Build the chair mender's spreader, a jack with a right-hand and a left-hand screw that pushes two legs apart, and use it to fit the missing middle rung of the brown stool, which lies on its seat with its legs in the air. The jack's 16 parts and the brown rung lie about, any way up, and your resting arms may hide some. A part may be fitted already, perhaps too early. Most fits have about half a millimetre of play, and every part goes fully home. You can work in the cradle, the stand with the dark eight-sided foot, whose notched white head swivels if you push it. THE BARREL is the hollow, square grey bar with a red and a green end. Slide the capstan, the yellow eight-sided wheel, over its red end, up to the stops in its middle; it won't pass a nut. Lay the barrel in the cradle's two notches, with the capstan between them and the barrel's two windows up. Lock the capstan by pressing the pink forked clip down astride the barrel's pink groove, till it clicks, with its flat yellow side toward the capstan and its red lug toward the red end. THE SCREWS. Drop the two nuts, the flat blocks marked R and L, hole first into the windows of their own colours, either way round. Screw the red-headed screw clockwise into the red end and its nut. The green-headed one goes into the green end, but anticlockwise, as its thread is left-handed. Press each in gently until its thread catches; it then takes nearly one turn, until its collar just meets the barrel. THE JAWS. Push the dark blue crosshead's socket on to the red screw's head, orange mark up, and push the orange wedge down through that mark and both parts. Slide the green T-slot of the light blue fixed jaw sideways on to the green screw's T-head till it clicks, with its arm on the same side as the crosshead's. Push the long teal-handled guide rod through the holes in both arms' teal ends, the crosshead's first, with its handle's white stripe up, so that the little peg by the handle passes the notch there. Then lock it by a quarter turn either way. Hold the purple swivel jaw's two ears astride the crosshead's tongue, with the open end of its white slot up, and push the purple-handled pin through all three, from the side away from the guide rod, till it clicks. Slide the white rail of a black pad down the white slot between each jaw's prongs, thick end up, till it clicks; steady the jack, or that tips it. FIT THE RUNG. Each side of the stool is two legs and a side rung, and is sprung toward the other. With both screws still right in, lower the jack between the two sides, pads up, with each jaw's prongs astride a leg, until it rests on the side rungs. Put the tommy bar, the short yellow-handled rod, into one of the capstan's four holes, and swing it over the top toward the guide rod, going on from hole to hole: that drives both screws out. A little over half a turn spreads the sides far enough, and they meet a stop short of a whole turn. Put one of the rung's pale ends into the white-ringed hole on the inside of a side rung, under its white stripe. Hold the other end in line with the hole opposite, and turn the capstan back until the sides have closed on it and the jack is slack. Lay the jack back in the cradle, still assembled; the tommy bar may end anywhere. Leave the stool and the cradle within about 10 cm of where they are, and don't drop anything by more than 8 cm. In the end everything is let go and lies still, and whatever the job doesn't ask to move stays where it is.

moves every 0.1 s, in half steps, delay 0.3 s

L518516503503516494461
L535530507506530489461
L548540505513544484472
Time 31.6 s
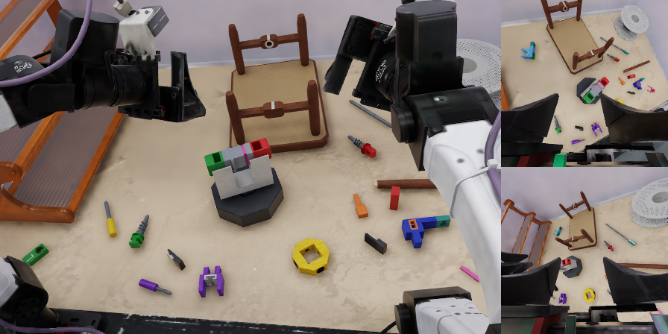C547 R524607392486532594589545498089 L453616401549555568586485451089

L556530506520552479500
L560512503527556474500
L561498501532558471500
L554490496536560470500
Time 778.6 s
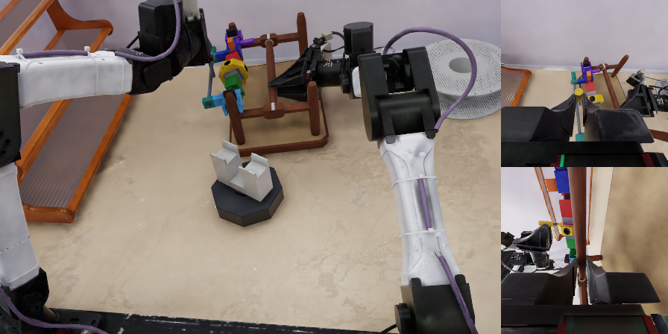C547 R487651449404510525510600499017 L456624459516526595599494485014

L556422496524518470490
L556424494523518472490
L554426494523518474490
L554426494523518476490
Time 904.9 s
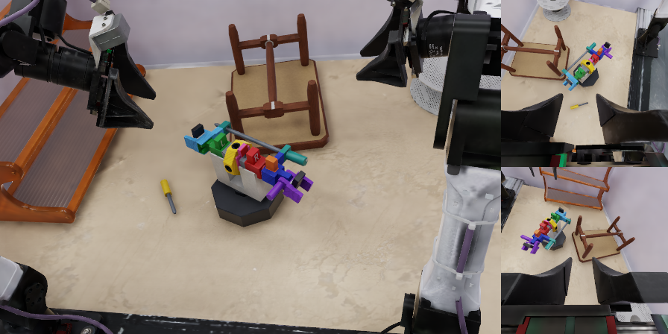C547 R526613409408520533529476593042 L443613398586550508509502400071

hold
hold
hold
hold
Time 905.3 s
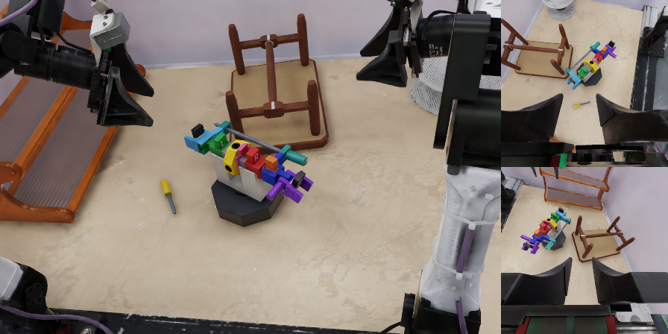C547 R526613409408520533529476593042 L442613400585551512511504401071

hold
hold
hold
hold
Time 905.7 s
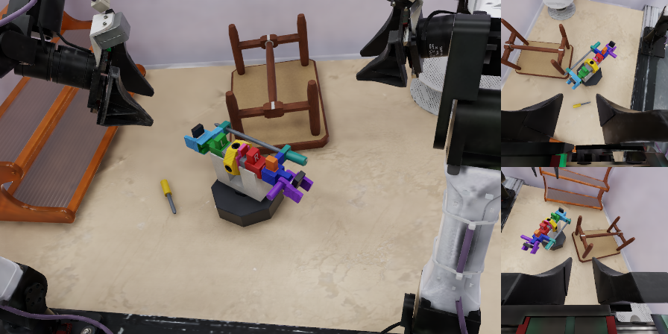C547 R526613409408520533529476593042 L442613400585551512511504401071

hold
hold
hold
hold
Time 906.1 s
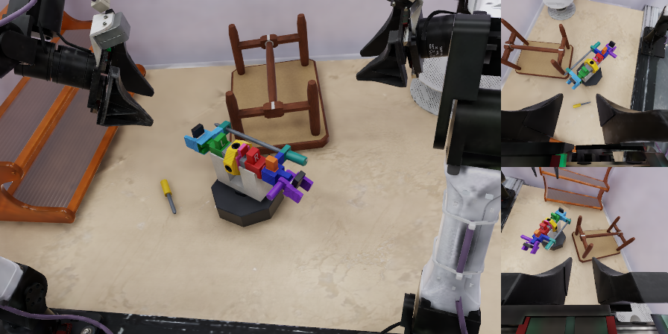C547 R526613409408520533529476593042 L442613400585551512511504401071

hold
hold
hold
hold
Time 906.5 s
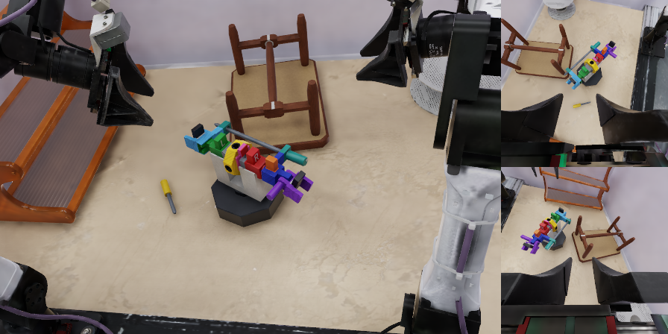C547 R526613409408520533529476593042 L442613400585551512511504401071

done
